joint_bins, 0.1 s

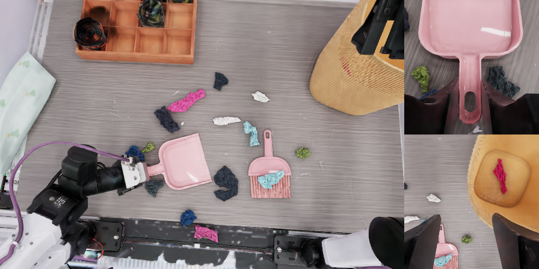R joints 2 108 138 -76 0 0, 430 -283 346, 70 4 -72, 5 -100 0, 63. L joints -17 54 14 -6 42 36, 178 145 47, 28 -79 -54, -94 -34 0, 25. Camera 161 -1 751, 18 1 -98, 7 -100 0

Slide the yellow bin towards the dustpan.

128 127 120 135 128 128 178 128 128 128 128 128 128 0
